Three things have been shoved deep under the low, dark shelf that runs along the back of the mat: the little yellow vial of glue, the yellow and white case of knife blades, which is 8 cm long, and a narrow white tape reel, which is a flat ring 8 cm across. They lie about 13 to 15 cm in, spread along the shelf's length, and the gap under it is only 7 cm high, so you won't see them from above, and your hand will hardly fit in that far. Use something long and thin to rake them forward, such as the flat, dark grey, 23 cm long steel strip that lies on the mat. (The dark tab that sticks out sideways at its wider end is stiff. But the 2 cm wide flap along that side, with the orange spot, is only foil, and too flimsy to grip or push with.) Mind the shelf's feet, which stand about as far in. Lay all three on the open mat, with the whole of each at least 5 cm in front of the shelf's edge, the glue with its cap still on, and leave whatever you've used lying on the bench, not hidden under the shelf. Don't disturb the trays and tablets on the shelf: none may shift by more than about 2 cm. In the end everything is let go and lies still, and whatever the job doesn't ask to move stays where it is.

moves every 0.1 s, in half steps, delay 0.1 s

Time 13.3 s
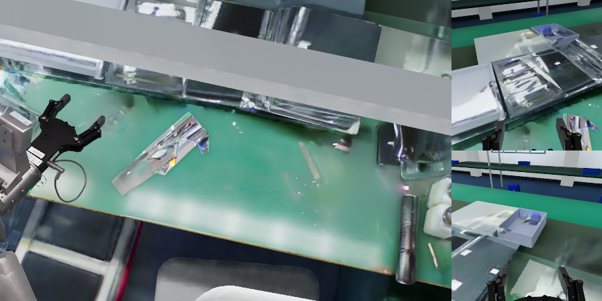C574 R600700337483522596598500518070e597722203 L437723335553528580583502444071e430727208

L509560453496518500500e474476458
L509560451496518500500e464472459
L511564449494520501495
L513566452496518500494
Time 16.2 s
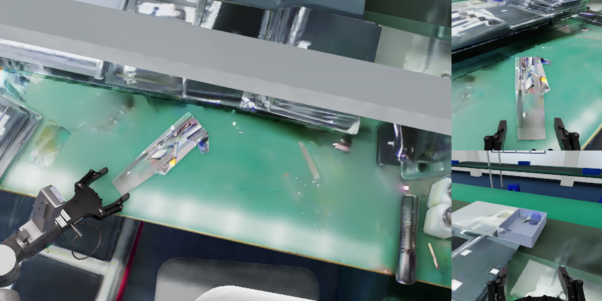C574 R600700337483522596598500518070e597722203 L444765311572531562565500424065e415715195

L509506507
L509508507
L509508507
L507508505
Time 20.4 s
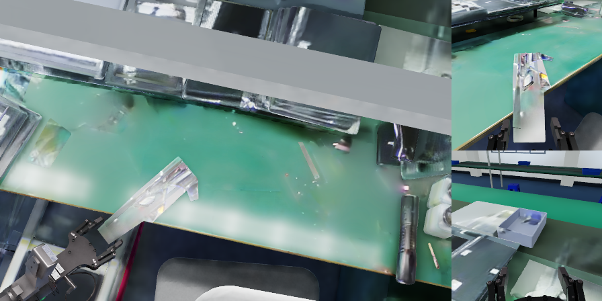C574 R600700337483522596598500518070e597722203 L441770287572530562565500424056e417705181

L498510500500500500460
L502504500500502500460e492498503
L502500500500502500460
L502500500500500500460
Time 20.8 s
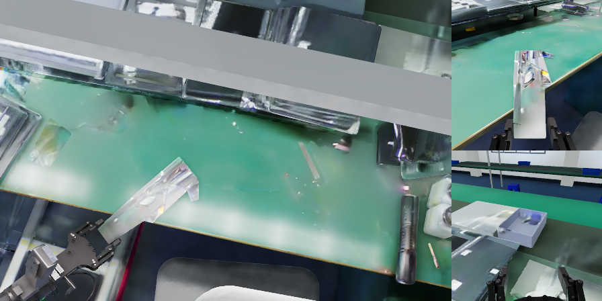C574 R600700337483522596598500518070e597722203 L441771287573530562565501424048e417705182

L500500500500500500460
L500490500
L500482500
L500468502
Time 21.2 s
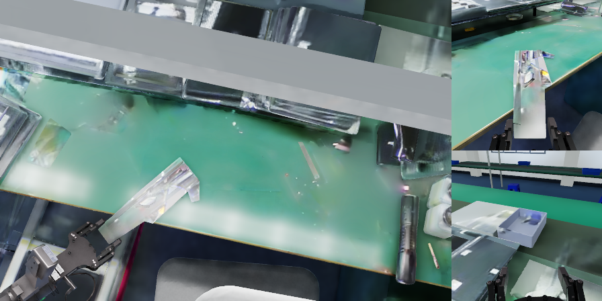C574 R600700337483522596598500518070e597722203 L441770286573530562565500424048e416705182

L498462502
L498474502
L498490500
hold
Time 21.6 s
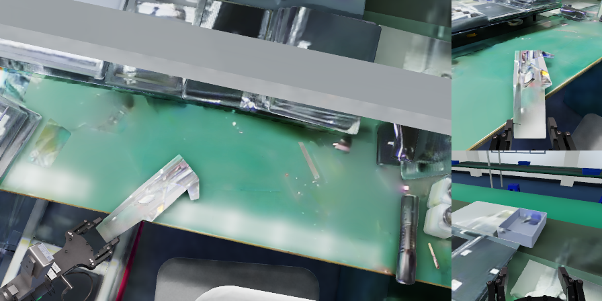C574 R600700337483522596598500518070e597722203 L441765287573530562564500424048e416702180

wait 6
L521500512502494502490
L543498524502490502490
L565496530504488500490
L568494535506488499490
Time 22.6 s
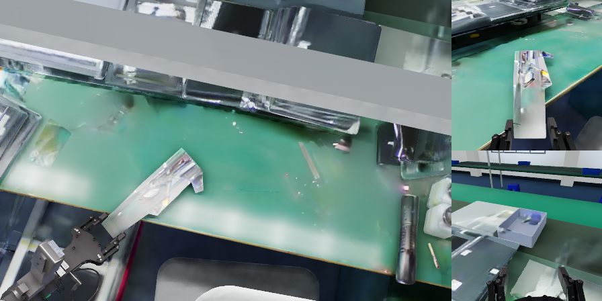C574 R600700337483522596598500518070e597722203 L445765290569531566568503427048e419703178

L568494535506488499490
L564494538504488500490
L566494539504488500490
L569492541504488502490
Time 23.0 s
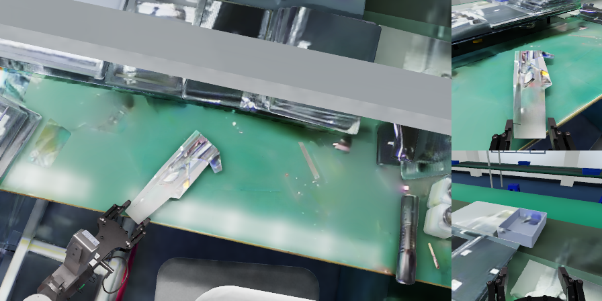C574 R600700337483522596598500518070e597722203 L457766297562530572575506434048e429707177

L569492543504488502490
L567490545506490499490e522520514
L567492545506490499490e508520519
L569496543504492502490
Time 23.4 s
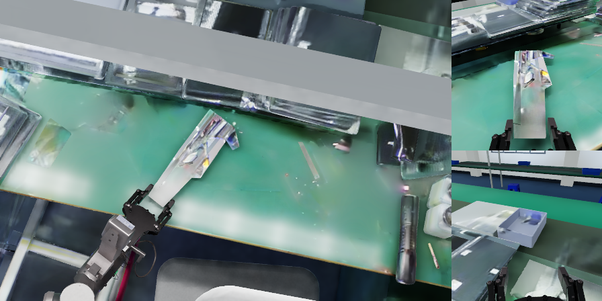C574 R600700337483522596598500518070e597722203 L469765306554530579580509441048e436711179

L569494545504492502490
L563492550504492500490e511530531
L562494552504492500490e498532538
L563498550504494502490
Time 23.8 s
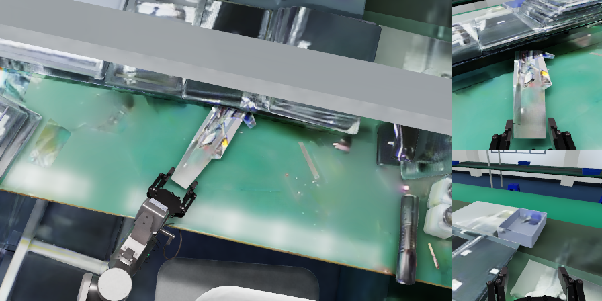C574 R600700337483522596598500518070e597722203 L480765315547529583584512448048e440716184

L563496550504494502490
L560496554504494502490e507534552
L556496557504494502490e494536561
L558496556504496502490
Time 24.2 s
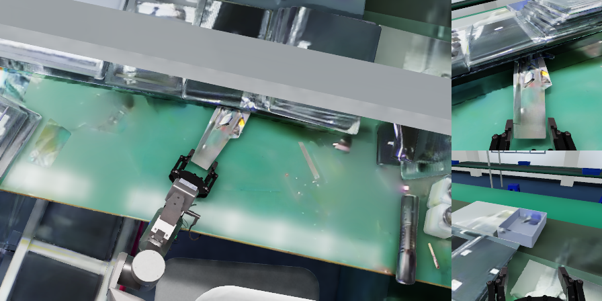C574 R600700337483522596598500518070e597722203 L489765324542528586587514453048e442722191

L556496559504496502490
L551496563e509530569
L547498564504496502490e498528577
L545496566505498506490
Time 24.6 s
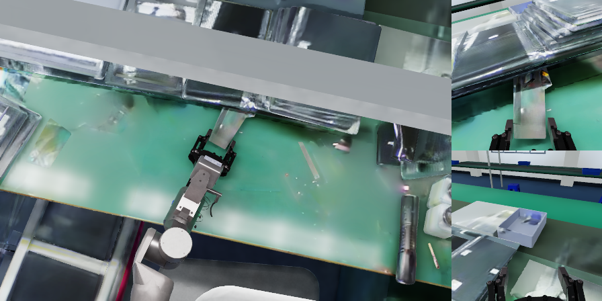C574 R600700337483522596598500518070e597722203 L499765337538527589589517457048e445729205

L547498564
L531494547504500500490e498512561
L520496534e483508550
L517502528502502504490
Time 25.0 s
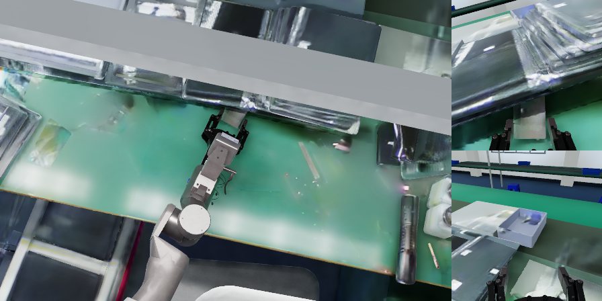C574 R600700337483522596598500518070e597722203 L505765348536526590589518459048e446732217

L512500521503502514490
L505500510504500522490
L504500502502502518490e476500523
L504500502501502514490e470500525
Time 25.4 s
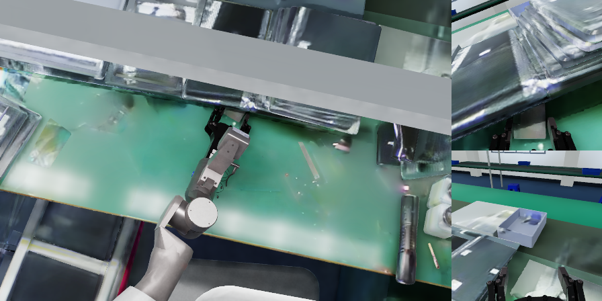C574 R600700337483522596598500518070e597722203 L507766351534527590587527459048e445733222

L501498488501502510490
L499500470496502504490
L491502447
L485502431
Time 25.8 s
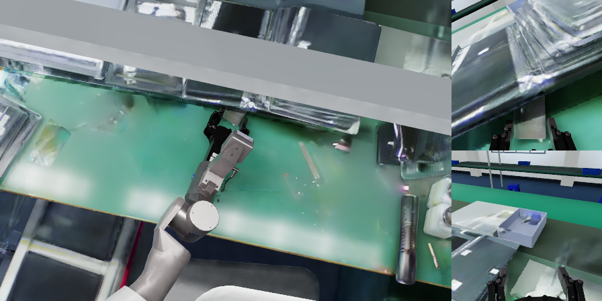C574 R600700337483522596598500518070e597722203 L505765348532530590585532459048e440732222

L491504451e469490469
L491502451498504500490e465488471
L486498439498506502490
L484502437
